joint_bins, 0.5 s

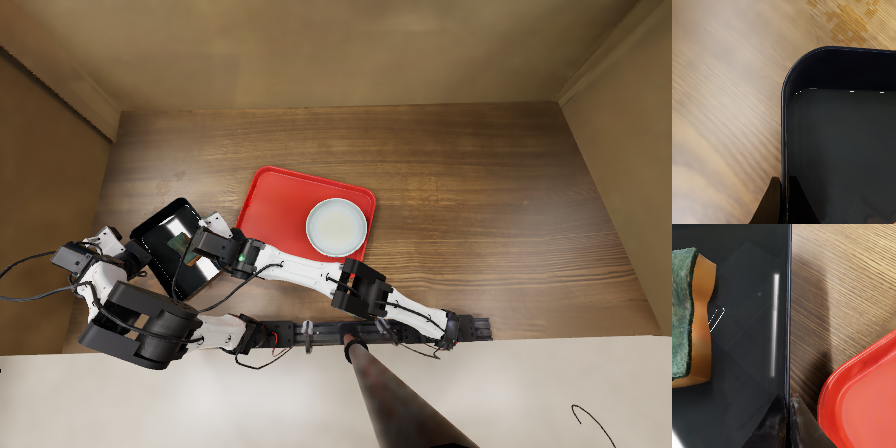R joints 71 144 126 -32 13 29, 246 346 95, 41 53 -74, 63 -75 -19, 3. L joints 62 98 60 -27 19 15, 225 566 88, 48 21 -85, 65 -74 18, 3. Camera 31 28 896, 31 0 -95, -3 -100 0

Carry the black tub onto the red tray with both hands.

129 101 83 134 154 160 1 95 127 128 124 131 134 0
